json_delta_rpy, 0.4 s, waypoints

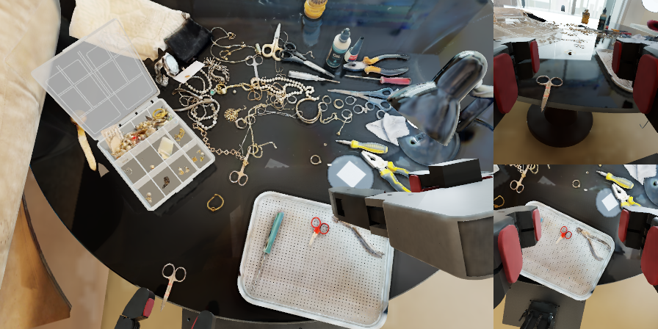R 364 -127 246, 30 6 -95, 17 -98 -1, 106. L 191 205 83, 92 -35 -17, -33 -94 11, 106. Camera 253 93 753, 30 -3 -95, -2 -100 3

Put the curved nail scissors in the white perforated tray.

{"right": {"position": {"x": -0.1, "y": 0.0, "z": 0.0}}, "left": {"position": {"x": -22.4, "y": 37.8, "z": -57.7}, "rotation": {"roll": 5.5, "pitch": -6.5, "yaw": -3.9}}}
